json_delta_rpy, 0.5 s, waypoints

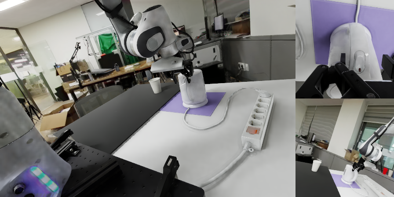R 618 -105 166, 39 4 -92, -5 100 2, 63. Camera -4 -418 382, 70 63 -34, 56 -78 -28

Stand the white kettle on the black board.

{"arm": {"position": {"x": 14.3, "y": -6.6, "z": -21.8}, "rotation": {"roll": -0.9, "pitch": -1.5, "yaw": -0.1}}}
